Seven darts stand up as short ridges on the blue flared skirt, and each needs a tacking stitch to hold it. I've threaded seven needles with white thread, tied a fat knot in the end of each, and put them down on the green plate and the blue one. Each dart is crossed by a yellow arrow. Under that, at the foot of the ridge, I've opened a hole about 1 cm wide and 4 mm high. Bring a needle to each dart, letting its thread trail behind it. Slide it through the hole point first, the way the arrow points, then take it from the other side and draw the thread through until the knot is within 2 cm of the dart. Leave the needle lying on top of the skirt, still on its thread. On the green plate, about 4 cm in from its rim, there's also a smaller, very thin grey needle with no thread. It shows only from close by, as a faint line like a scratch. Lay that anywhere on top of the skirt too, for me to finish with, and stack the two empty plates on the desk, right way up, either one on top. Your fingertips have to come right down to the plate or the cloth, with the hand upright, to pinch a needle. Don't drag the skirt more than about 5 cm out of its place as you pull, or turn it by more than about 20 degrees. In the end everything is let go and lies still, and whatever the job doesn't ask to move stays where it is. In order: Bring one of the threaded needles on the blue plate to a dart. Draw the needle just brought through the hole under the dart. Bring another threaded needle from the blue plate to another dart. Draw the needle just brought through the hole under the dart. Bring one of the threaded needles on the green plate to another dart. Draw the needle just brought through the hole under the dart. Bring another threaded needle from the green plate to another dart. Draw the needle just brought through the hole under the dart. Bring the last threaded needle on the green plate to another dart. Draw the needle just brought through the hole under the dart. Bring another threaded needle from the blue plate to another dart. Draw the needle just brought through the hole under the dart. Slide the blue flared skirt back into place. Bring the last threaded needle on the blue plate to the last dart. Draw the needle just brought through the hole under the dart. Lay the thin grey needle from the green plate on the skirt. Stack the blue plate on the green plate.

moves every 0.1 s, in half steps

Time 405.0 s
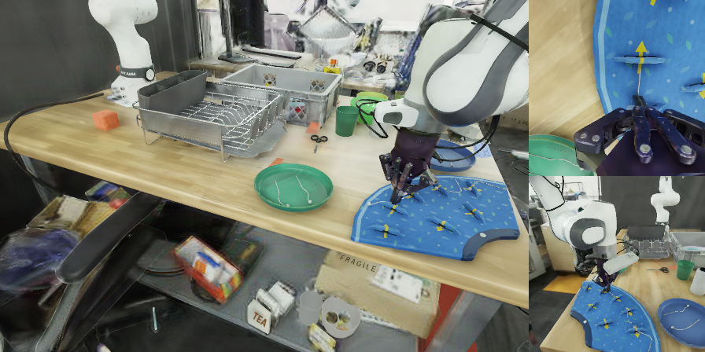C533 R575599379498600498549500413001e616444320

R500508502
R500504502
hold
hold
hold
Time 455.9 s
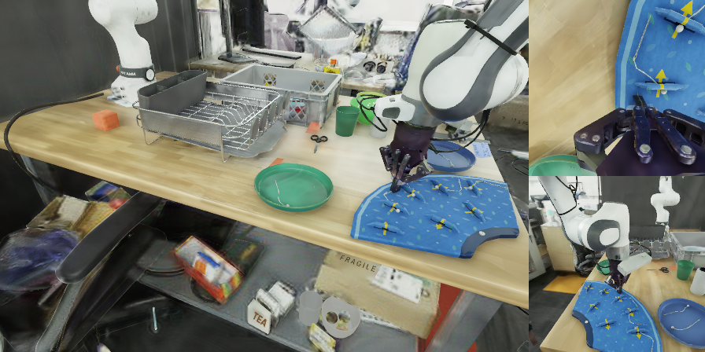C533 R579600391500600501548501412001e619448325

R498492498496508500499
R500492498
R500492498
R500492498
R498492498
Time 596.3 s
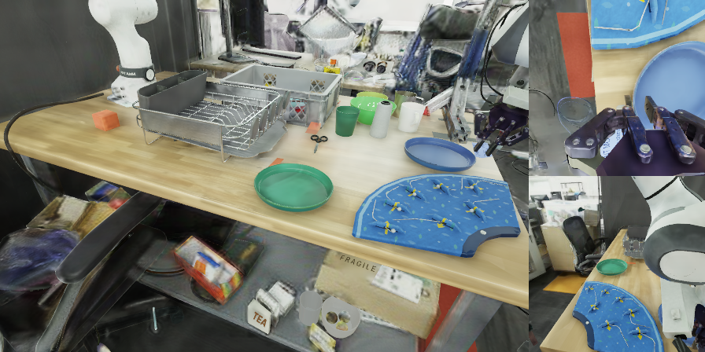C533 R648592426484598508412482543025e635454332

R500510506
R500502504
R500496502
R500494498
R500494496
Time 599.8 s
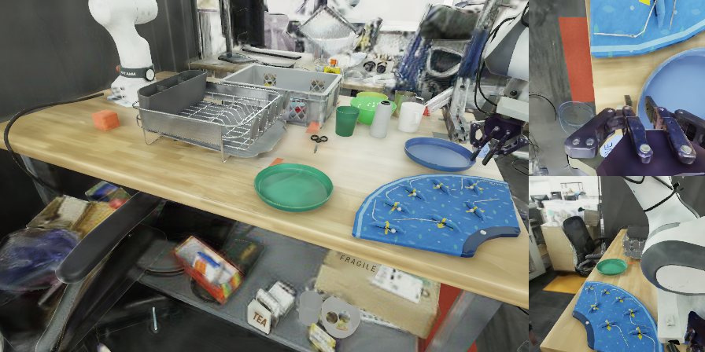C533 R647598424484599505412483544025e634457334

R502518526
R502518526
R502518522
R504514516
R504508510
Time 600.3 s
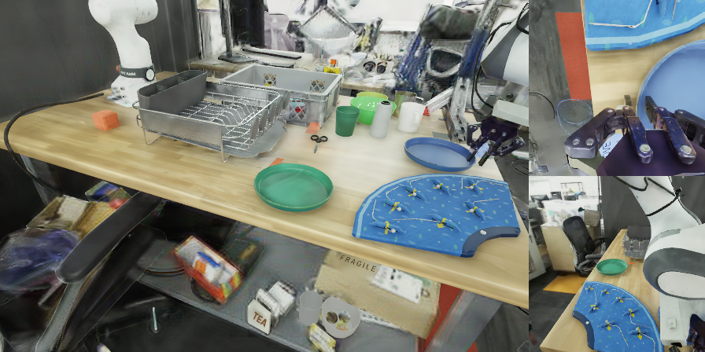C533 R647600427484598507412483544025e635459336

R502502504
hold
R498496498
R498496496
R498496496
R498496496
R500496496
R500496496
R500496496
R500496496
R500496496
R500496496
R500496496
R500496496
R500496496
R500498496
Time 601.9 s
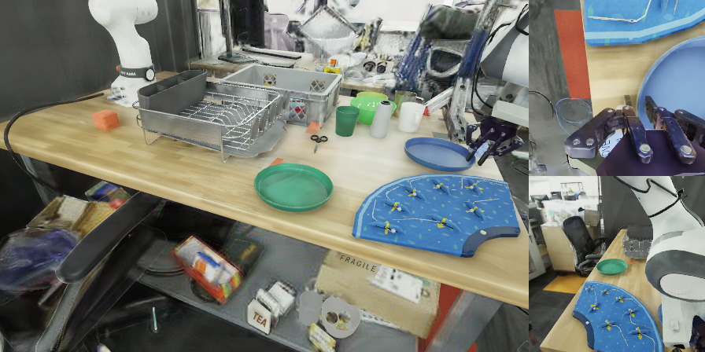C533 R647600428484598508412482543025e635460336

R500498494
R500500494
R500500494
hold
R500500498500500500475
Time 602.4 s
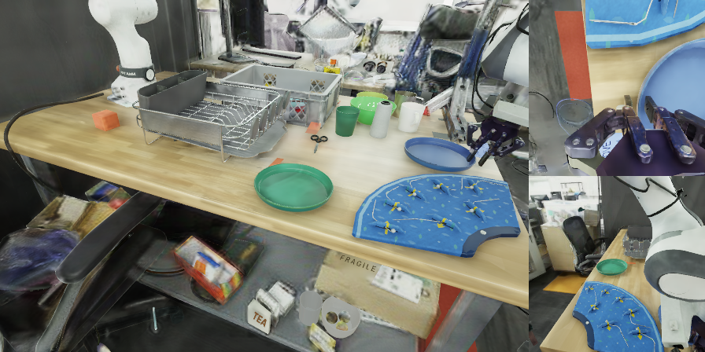C533 R647600427484598508412482544023e635459336

R500500500500500500475
R500500502500500500478
R500500502500500500489
R500500500500500500495
R500502500500500500495
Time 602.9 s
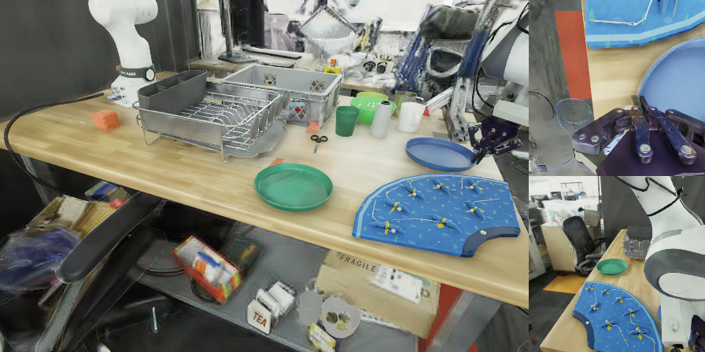C533 R647600427484598508412482544005e635459336

R500502500500500500495
hold
R500496500
R500492500
R500480500
R500468500
R500456498
R498448496
R490448492
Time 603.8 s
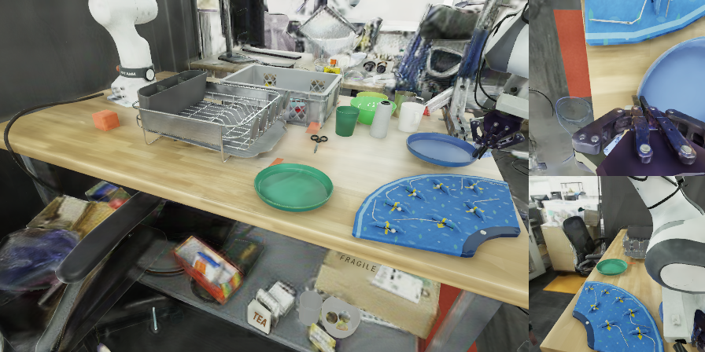C533 R647595428483598509412481543005e635456334

R482452488
R464466478
R450476472
R432486462
R420490461
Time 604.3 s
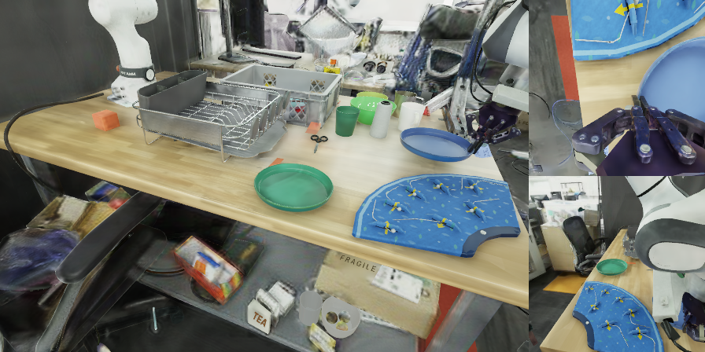C533 R640591425482598508412480542005e632452331

R404492457
R394490453
R378490449
R370488445
R360488441
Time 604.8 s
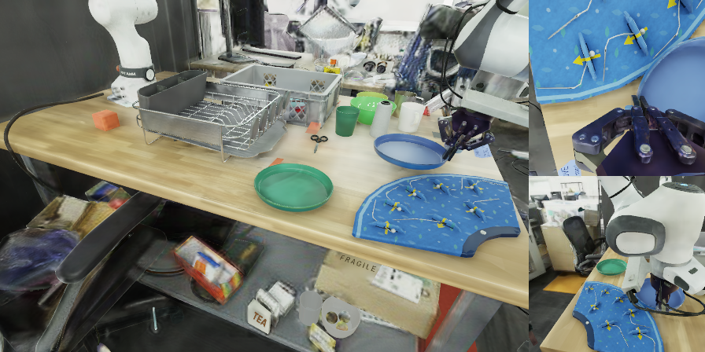C533 R616591415483598506411482542005e622448325

R354486439
R350486437
R348486437
R350486439
R350488441
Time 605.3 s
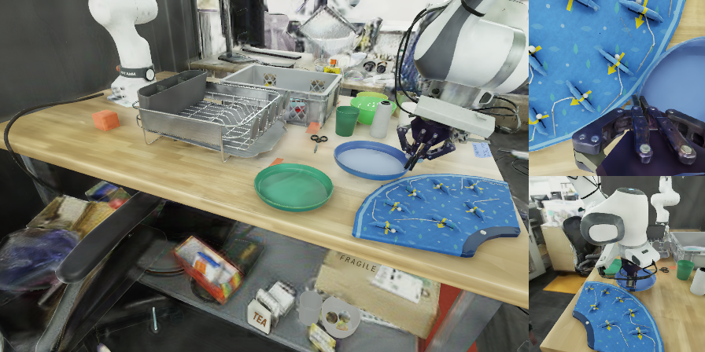C533 R589591403483598506411482542005e612445319

R354488445
R358488449
R368490453
R376490459
R388494467
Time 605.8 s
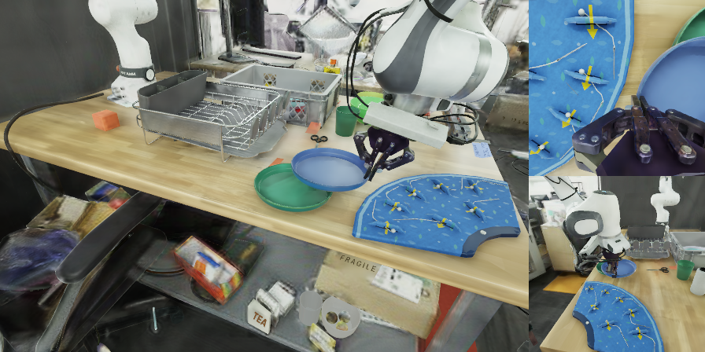C533 R558590389483598506411482542005e601444311

R398498475
R410502487
R420508495
R436512504
R448516512
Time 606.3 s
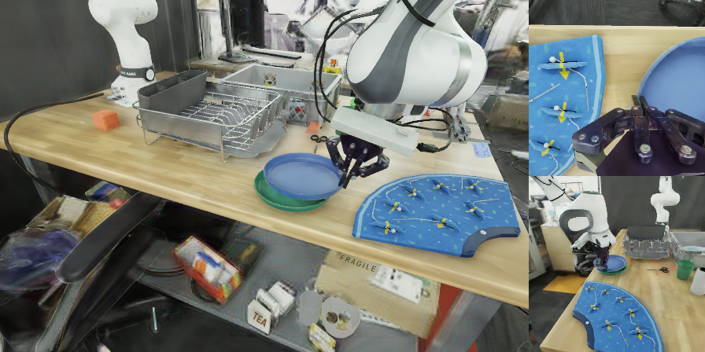C533 R543590381483598506411482543005e595445306

R464516520
R476512526
R484510528
R486508528
R486508526
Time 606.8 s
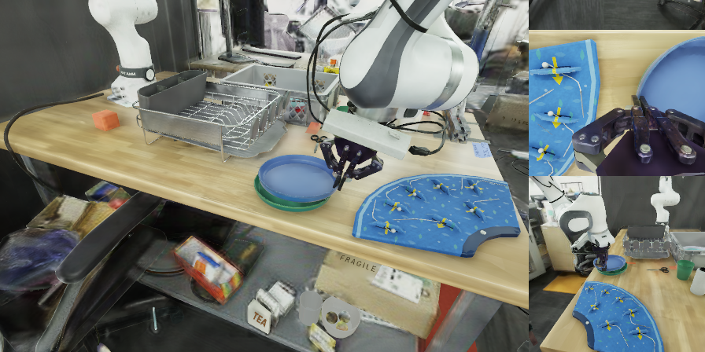C533 R541590381483598506412482543005e594446306

R486508524
R488508520
R490508514
R494504508
hold
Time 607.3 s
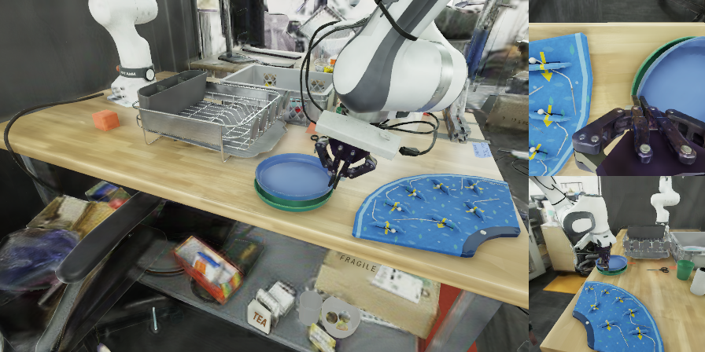C533 R539592384484598508412482544005e592448307

hold
R502496498
R504496498
R504496496
R502496496
R502496496
R502496496
R502496496
R502496496
R502496496
R502496496
R502496496
R502496496
R502498496
R502498496
R502498496
hold
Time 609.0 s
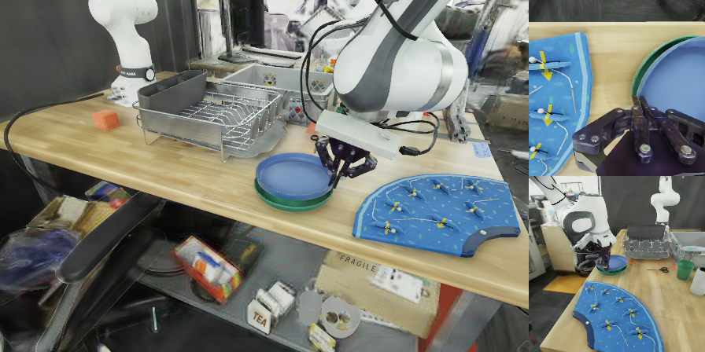C533 R540591384484598508412482544005e592448307

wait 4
R498504500
R498506500
R500510500
R500516500
R500520502
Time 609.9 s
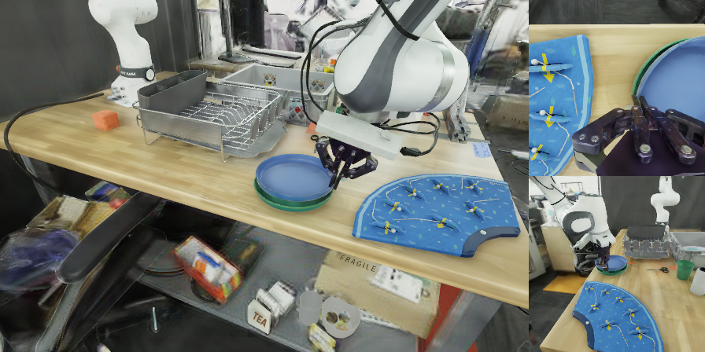C533 R540592383484598507412482544005e592448307

R500522504
R500524508
R500526510
R498526512
R498526512
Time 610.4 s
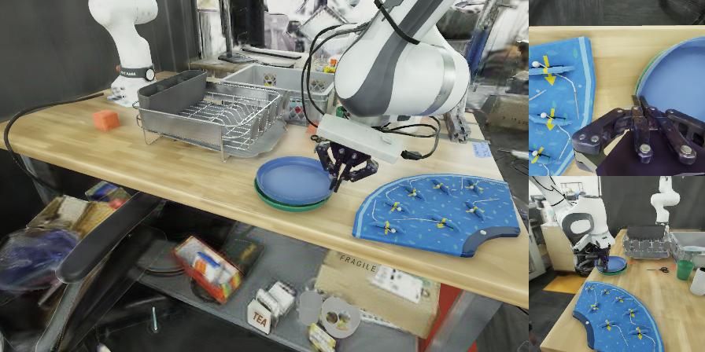C533 R540593382484598507412483544005e592448307

R496522512
R496520512
R496518512
R496518512
R496516512
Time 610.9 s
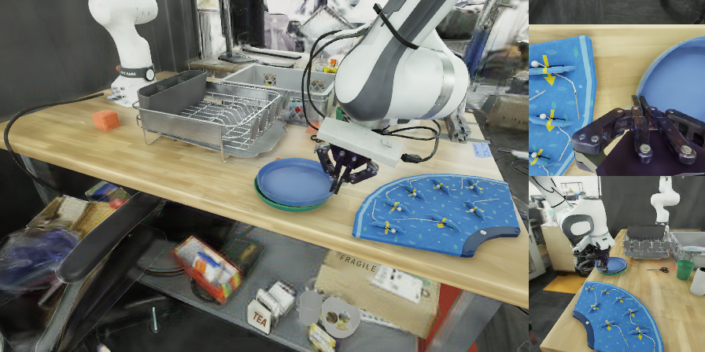C533 R540594382484598508412483543005e592449308

R494512512
R494512508
R496508504
R498506500
hold
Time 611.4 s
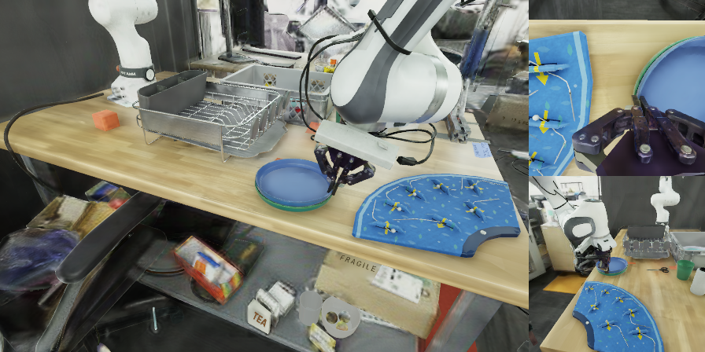C533 R540596384484598508412482544005e591451309

hold
hold
R500498498498500500516
R500498498498500500516
R500496498498500500515
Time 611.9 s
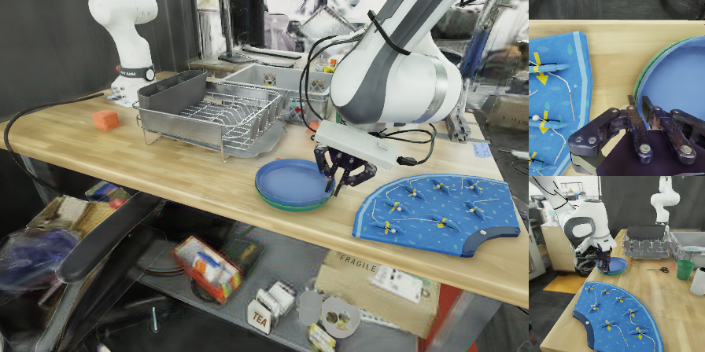C533 R540596384484598508412482544019e591451309

R500492498498500500505
R500470498
R500450498
R506424498498498498500
R512400494498494498500
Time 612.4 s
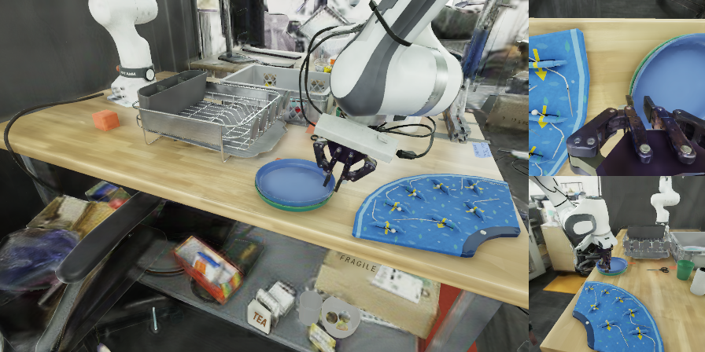C533 R539592385483598508412481543021e592449308

R522384490496488494500
R534378486494482490500
R550384482494478484500
R558392482494474482500
R564410480494472480500
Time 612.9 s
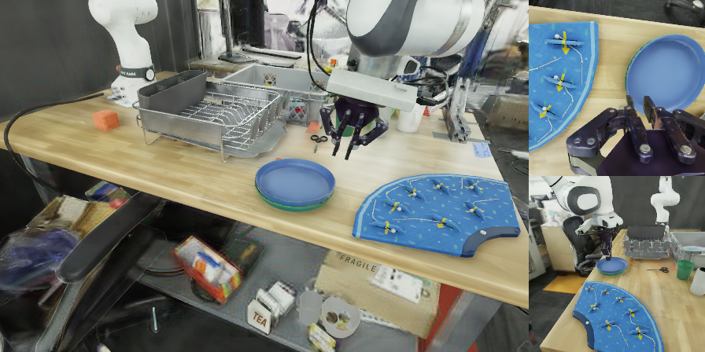C533 R543573387488599504406488532021e599440302

R564424480494470480500
R560444480494470482500
R554456484496472482500
R544470486498478486500
R536478488498484488500
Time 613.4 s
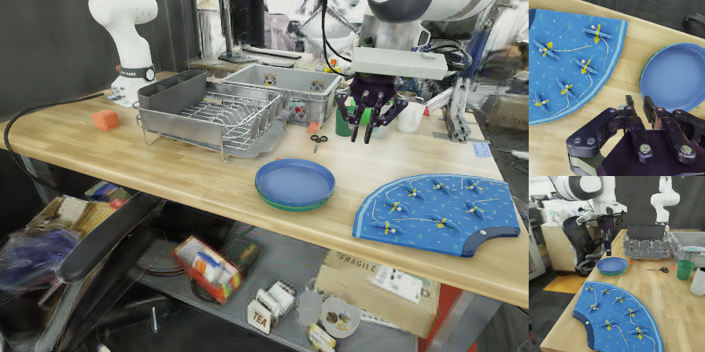C533 R551565387496600500401496517021e603436300

R526482488500490490500
R520484488500494492500
R516484488500496494500
R514484488
R514484490
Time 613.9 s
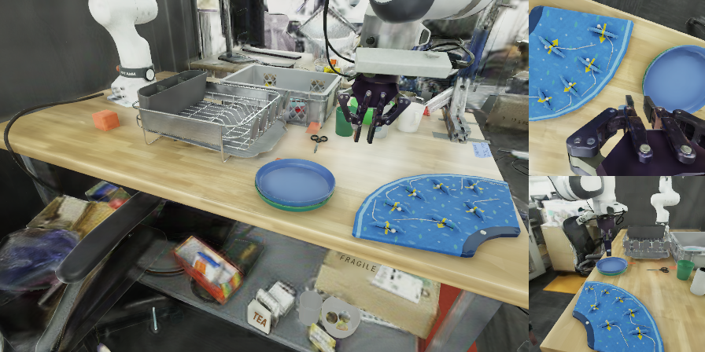C533 R552565386498600499401498514021e604436299

R514484490
R512484490
R508488490
R506494492
R504500492
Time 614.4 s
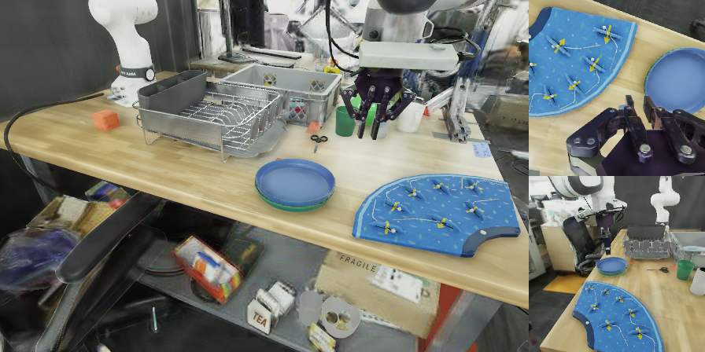C533 R553563385500600499401500512021e605435298

R504504496
R502504498
hold
R498502504
R496500504
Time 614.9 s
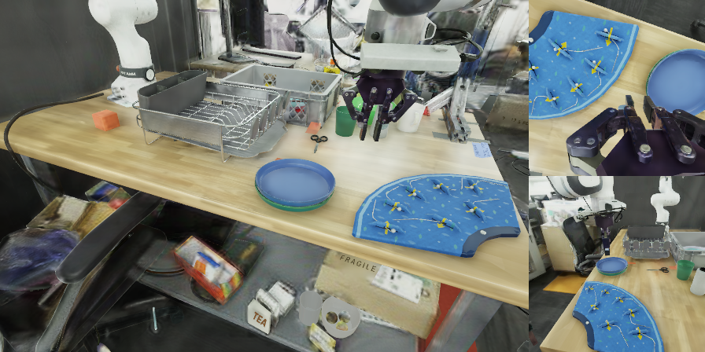C533 R554563385500600499401501513021e605434298

R496500504
R496500504
R498500504
R498500504
R498500504
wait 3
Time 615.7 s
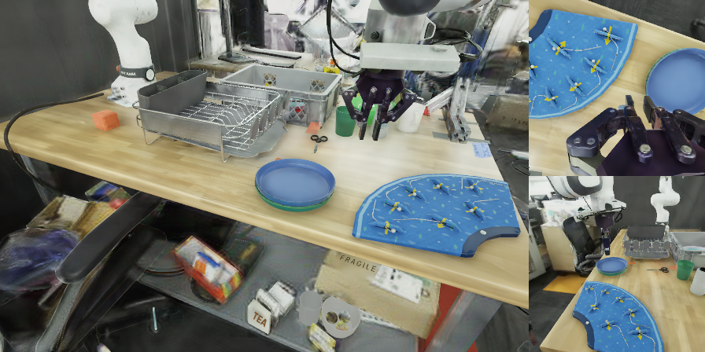C533 R553563385500600500401500513021e605434298

hold
hold
hold
hold
hold
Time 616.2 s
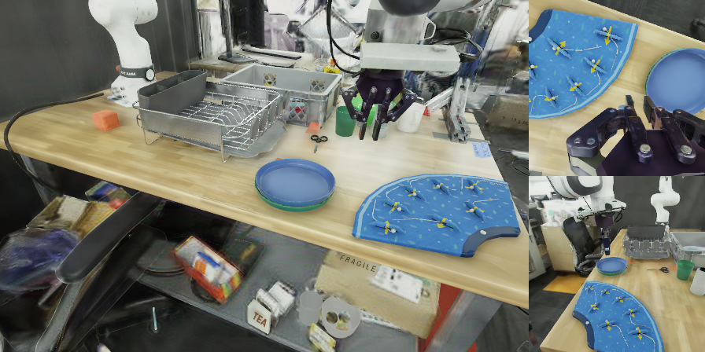C533 R553563385500600500401500513021e605434298

hold
hold
hold
hold
hold
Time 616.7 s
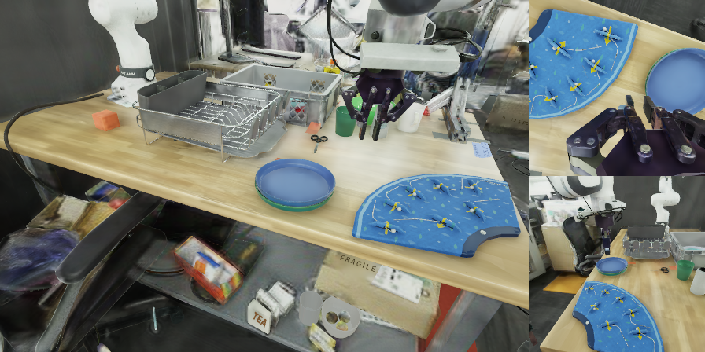C533 R553563385500600500401500513021e605434298

done
